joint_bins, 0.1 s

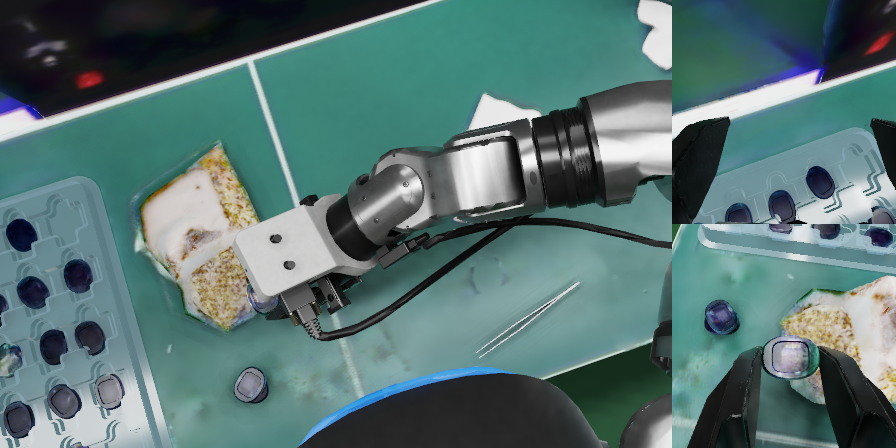R joints -88 -49 85 -20 67 21 21, 199 59 67, -13 74 -66, 99 17 -1, 31. L joints -39 60 13 4 -19 66 -46, 359 279 108, 73 -30 -61, -36 -93 3, 82. Camera 114 28 661, 20 -7 -98, -32 -95 0

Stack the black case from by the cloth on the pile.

124 130 133 125 126 126 129 63 128 128 128 128 128 128 128 255
